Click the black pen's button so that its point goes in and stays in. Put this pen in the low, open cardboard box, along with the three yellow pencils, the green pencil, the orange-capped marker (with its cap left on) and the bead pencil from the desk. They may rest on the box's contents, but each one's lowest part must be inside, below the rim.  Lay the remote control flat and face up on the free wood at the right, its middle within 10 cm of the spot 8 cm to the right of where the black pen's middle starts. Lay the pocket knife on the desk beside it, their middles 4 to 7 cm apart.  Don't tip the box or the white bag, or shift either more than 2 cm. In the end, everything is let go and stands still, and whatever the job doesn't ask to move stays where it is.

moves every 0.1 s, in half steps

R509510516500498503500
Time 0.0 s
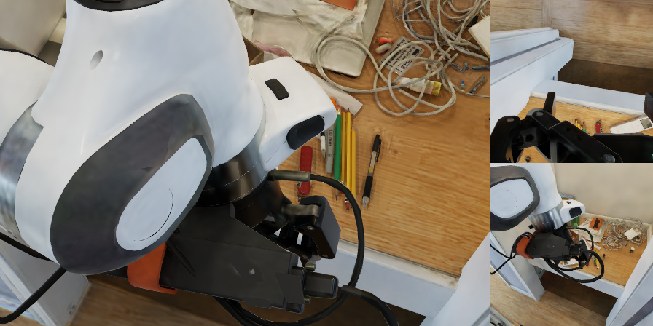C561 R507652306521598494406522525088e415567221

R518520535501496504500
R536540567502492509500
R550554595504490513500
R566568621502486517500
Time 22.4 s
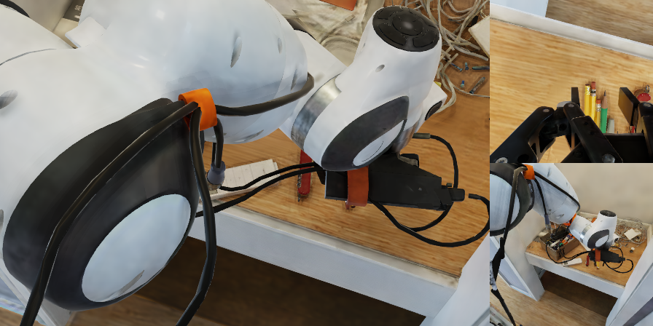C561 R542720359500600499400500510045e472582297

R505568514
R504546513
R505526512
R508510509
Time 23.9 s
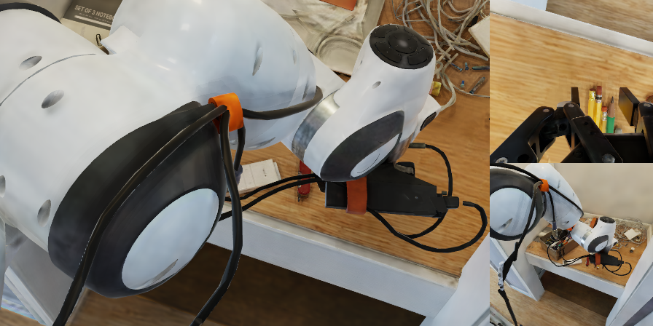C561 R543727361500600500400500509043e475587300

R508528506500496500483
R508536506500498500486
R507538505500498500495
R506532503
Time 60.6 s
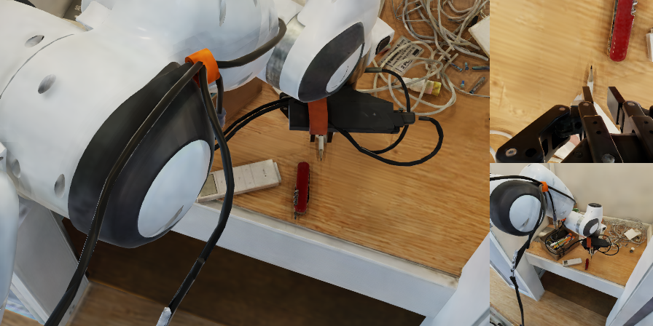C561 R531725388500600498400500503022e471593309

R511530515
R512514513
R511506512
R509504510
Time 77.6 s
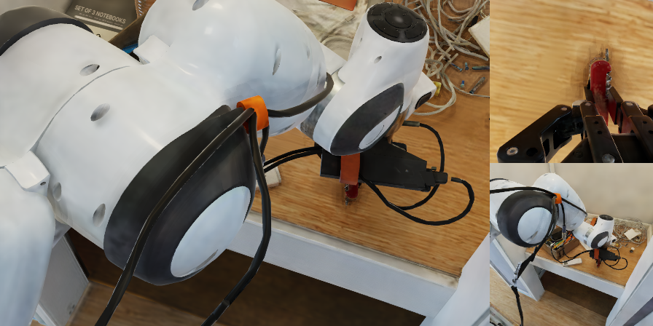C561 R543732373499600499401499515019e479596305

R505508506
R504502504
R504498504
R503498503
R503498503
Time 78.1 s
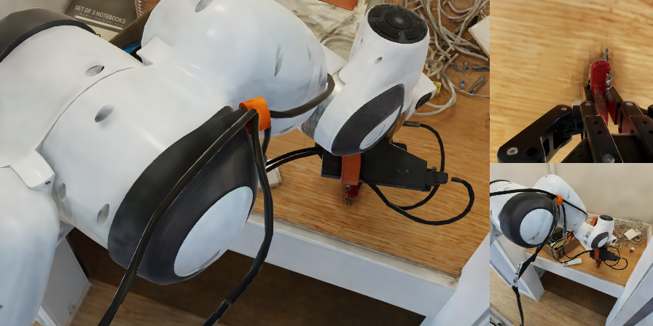C561 R544733374499600499401499515019e479597305

hold
hold
hold
R500500500500500500514
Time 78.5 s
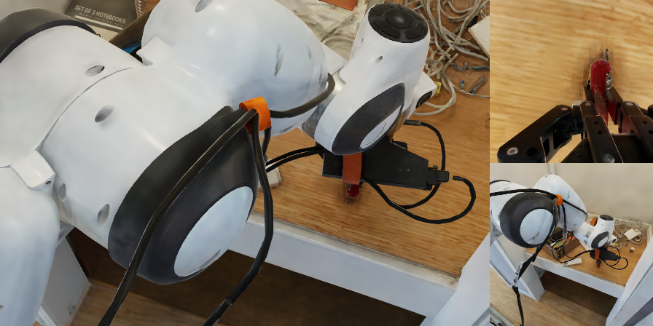C561 R544733374499600500401499514019e479597305

R500498500500500500513
R500496500500500500513
R499496499499500499505
R499474499
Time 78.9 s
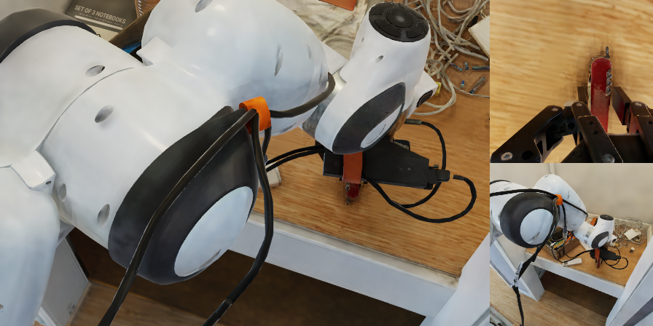C561 R544732374499600500401499514032e479596305

R497452497
R483422496499508499532
R465396491497516500533
R428408486496542501530
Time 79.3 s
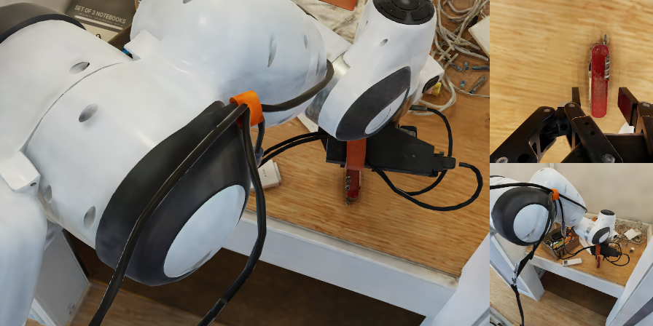C561 R545724377500600502401500517048e477593304

R395430479496566501521
R370458472494584503512
R359476466494592503500
R360482465496594498500
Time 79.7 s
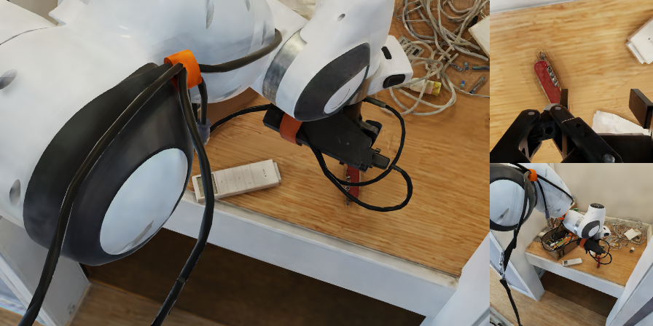C561 R529719378498600500415498552064e468585303

R366482465497596497500
R367480464497596497500
R367480464497598497500
R383484466499592496500
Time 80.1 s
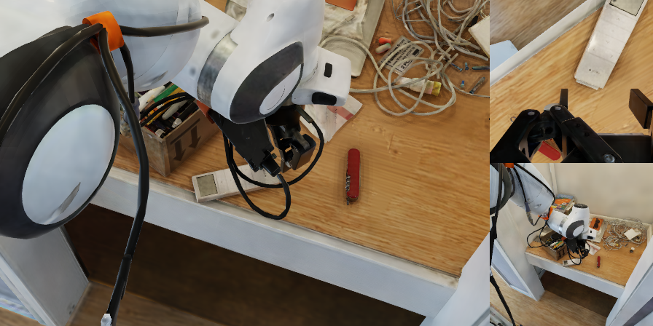C561 R510719377498600499447500585064e458579303

R397490466499588496500
R425514468500562497500
R449536471500538497500
R473548473500522497500
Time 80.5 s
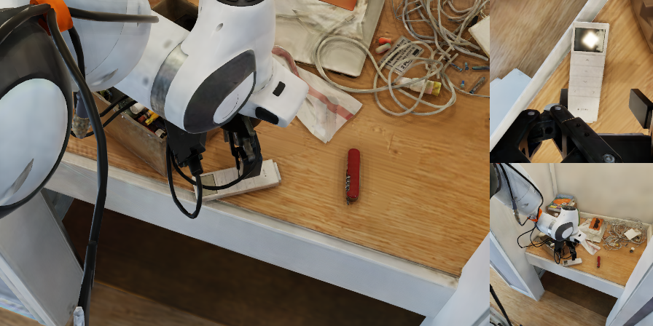C561 R499721375499600500471500596064e452577303

R490554477500514497500
R495540483499510499500
R495526488499508499500
R493510493499506499500
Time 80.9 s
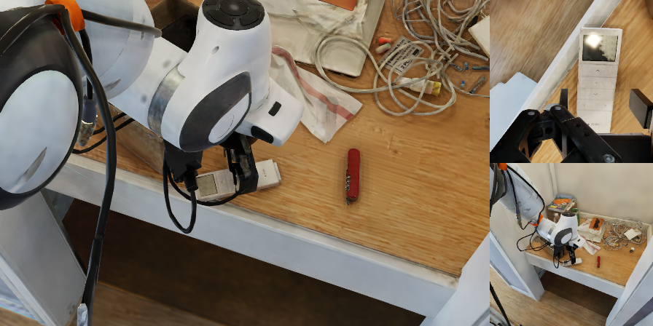C561 R499727373499600499474501597064e453579305

R494500497501506499500
R493498498501506499500
R494498497501506499500
R493498495
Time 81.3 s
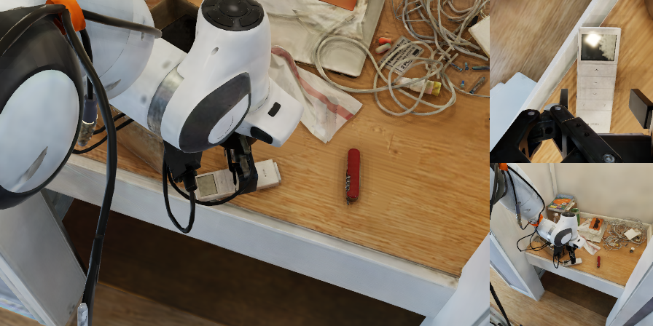C561 R499727373499600500475500597064e453579306

R493498495
R495498494
R495498494
R496496496
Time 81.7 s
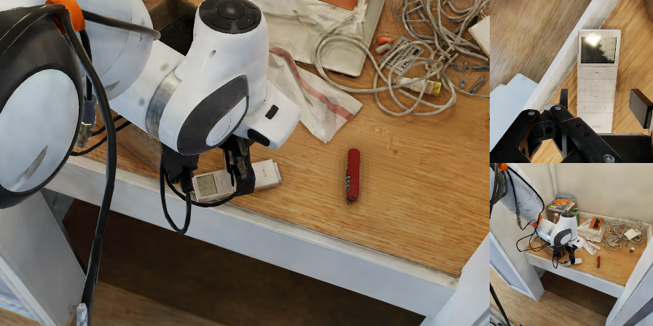C561 R498728373500600500477500597064e452579306

R497494497
R499494499
R501494499
R501496499
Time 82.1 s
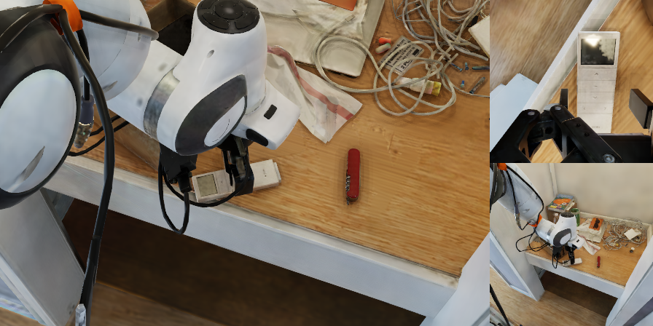C561 R498727373500600500477500597064e452579305

hold
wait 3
R503514500
R503526503
R503536503
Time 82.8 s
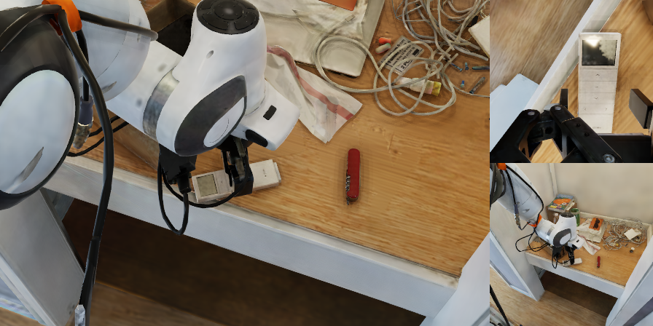C561 R498728372499600500477500597064e452579305

R503546506
R504546507
R504544510
R505534512
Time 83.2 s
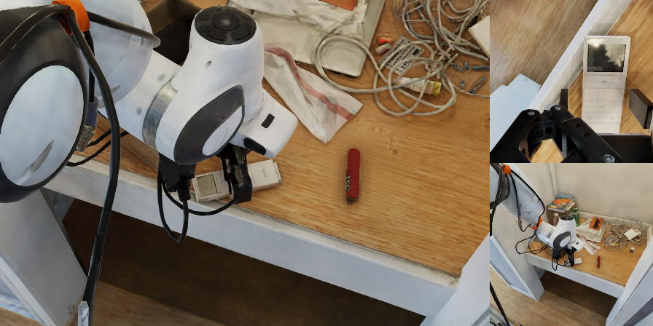C561 R497732371500600499476501597064e453581307

R505524514
R505516514
R505512514
R504512513
R504510513
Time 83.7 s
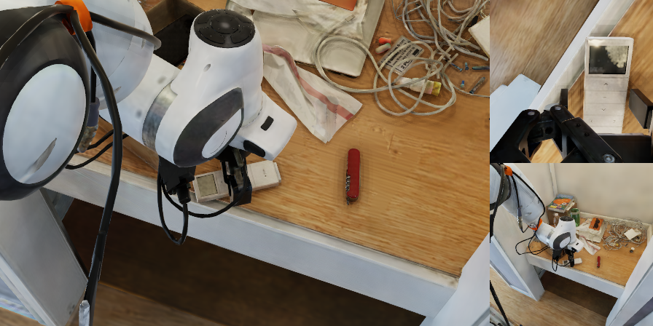C561 R497732371500600499476501597064e453581308

R502510511501500501460
R504508510501500501460
R504508510501500501460
R504508510501500501460
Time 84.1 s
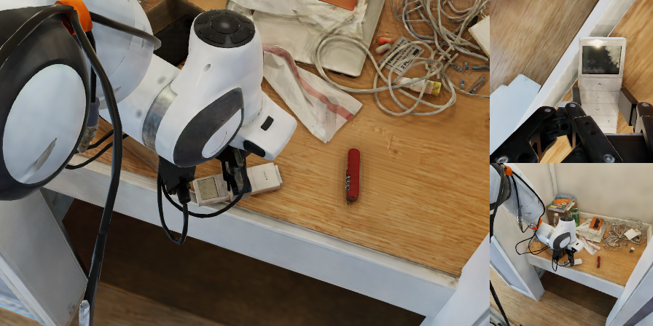C561 R497732371500600499476501597042e453581308

R504508510501500501460
R504508510501500501460
R504482510501500501460
R504456510
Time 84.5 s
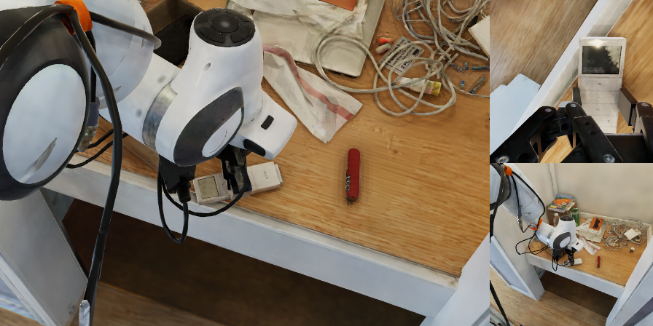C561 R497732372500600499476501597042e453581307

R518426508501492501490
R531398502500484503490
R570412494499460501490
R603436485497440503490
